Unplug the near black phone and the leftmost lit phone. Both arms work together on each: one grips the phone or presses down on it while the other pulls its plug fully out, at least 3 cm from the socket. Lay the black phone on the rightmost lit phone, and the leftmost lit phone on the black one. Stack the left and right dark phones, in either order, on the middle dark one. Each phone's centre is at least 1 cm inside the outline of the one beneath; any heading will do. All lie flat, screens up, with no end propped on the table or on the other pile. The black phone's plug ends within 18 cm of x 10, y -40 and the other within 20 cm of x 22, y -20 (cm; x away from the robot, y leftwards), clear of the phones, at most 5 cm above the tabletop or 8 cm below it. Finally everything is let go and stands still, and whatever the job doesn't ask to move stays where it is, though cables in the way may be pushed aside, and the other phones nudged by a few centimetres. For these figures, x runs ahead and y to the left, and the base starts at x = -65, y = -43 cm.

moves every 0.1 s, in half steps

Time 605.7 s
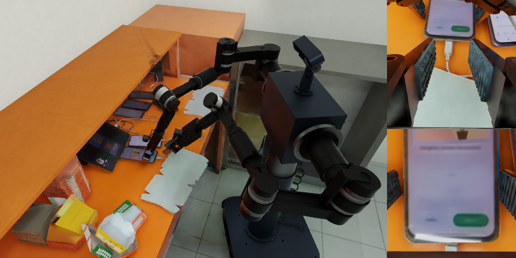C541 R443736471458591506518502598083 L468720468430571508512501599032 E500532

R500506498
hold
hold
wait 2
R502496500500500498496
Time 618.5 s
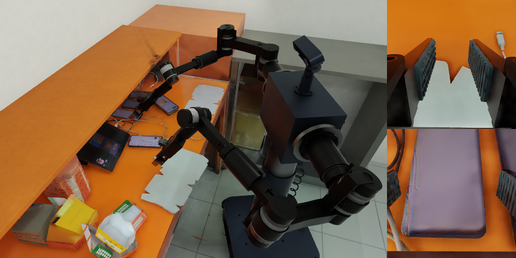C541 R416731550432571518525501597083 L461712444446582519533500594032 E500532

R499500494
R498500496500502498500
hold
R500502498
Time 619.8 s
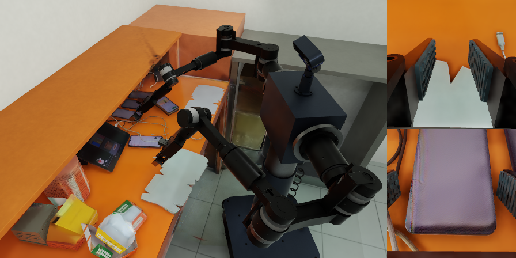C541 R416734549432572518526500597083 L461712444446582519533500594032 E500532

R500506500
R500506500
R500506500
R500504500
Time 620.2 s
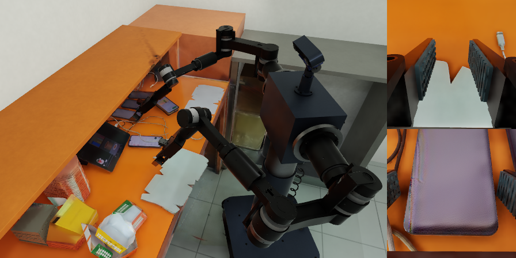C541 R415734549432571518525500597084 L461712444446582519533500594032 E500532

R500504500
R500500500
R500500500
hold
R502500500
R502498500
hold
R504496498500500500489
R508492499500500500489
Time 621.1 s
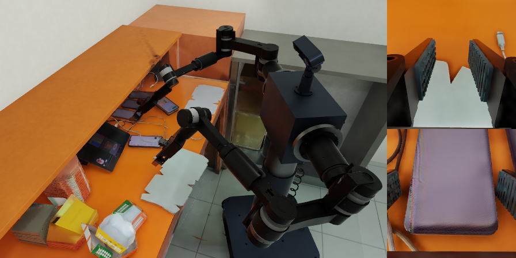C541 R416734549432571518525500597078 L461712444446582519533500594032 E500532

R506494501500500500477
R502498500500500500485
R500500500500500500486
R500500500500500500486
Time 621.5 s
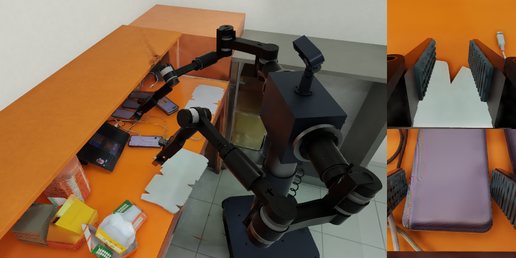C541 R416734549432571518525500597074 L461712444446582519533500594032 E500532

hold
R502488500
R504476498
R507460509
R510448519
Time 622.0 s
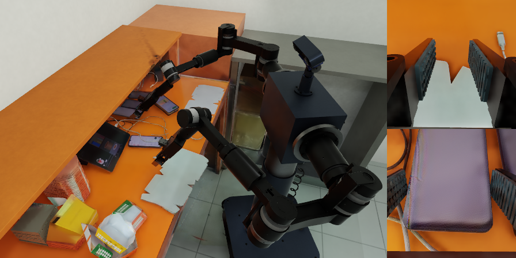C541 R418728549433572517525500597074 L461712444446582519533500594032 E500532

R521468564500498502490
R529490603500494502490
R530504607
R527510599500498500490
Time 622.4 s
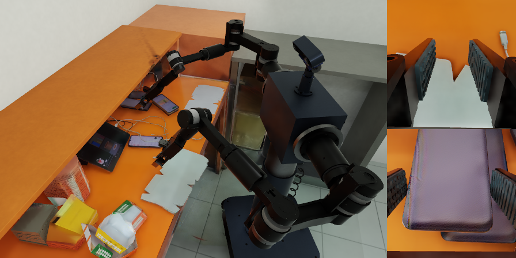C541 R423726567431571515521500598074 L461712443446582518532500595032 E500532

R515524558
R503534514
R500524500
R500512500
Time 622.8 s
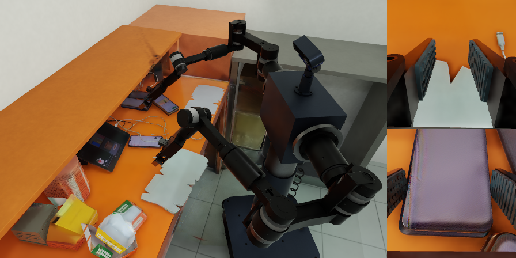C541 R425731573432571515522500598074 L461712444446582519533500594032 E500532

R500504500
hold
hold
hold
R498500500500500502514
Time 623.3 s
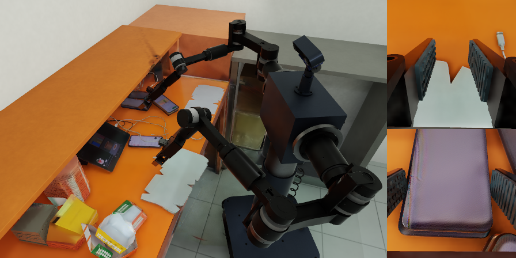C541 R425731573431571515522500598074 L461712444446582519533500594032 E500532

R498500500500500500512
R500500500500500500510
R500498500500500500505
R500486500
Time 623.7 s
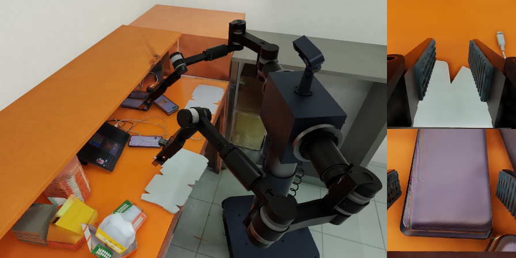C541 R425731573431571515522500598083 L461712444446582519533500594032 E500532

R500474500
R503474532502496500500
R507476563506490501500
R510486591508488499500
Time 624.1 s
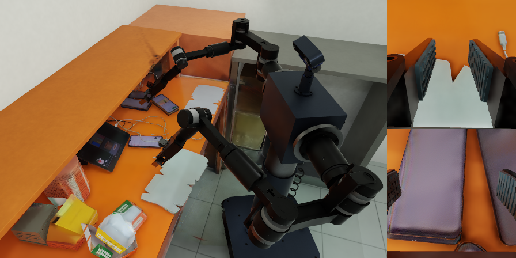C541 R425726581431571513515496599083 L461712443446582518533500595032 E500532

R512496606510488499500
R511508593508490499500
R509516577506492499500
R504520543
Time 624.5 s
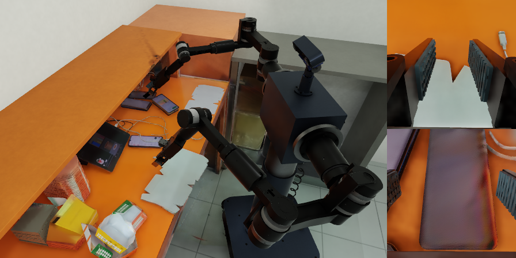C541 R427727599430570512508490599083 L461712443446582518533500595032 E500532

R501522510
R502512500
R502504500
hold
